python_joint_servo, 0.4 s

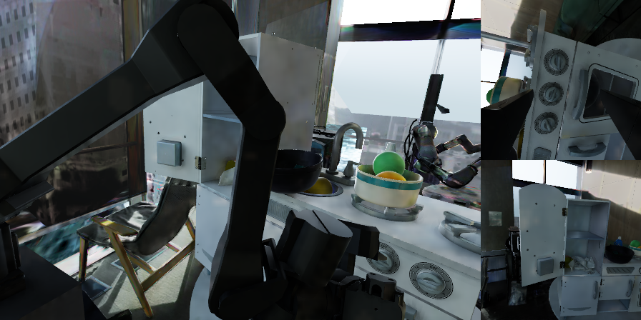R joints -57 145 50 78 -24 69, 327 -374 407, 82 -51 -25, -33 -7 -94, 86. Camera -73 -353 674, 85 47 -24, 50 -86 6
arm.servo_j([-0.998, 2.527, 0.876, 1.368, -0.421, 1.210])
arm.gripper.move(0.086)

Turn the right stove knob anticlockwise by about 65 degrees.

finish()
